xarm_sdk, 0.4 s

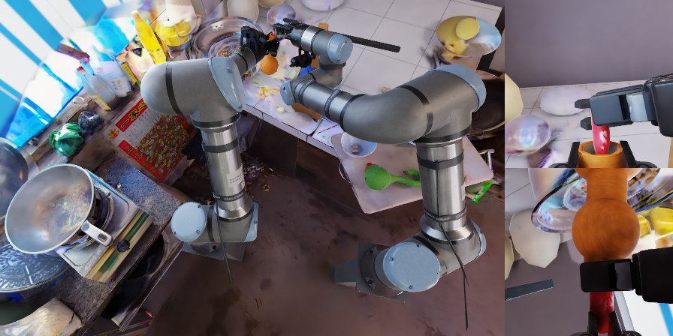R 750 171 312, 61 75 -25, -71 66 27, 12. L 746 183 272, 89 -40 -21, -41 -91 -3, 34. Camera -108 3 973, 38 19 -91, 21 -97 -11
right.set_servo_cartesian([750.5, 171.0, 311.5, 133.1, 68.5, -177.8])
right.set_gripper_position(121)
left.set_servo_cartesian([745.7, 183.4, 272.0, -172.4, -78.0, -31.9])
left.set_gripper_position(334)

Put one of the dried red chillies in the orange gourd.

right.set_servo_cartesian([745.7, 174.2, 298.7, 135.8, 68.4, -175.0])
right.set_gripper_position(262)
left.set_servo_cartesian([745.8, 183.5, 271.9, -172.3, -78.0, -32.0])
left.set_gripper_position(4)
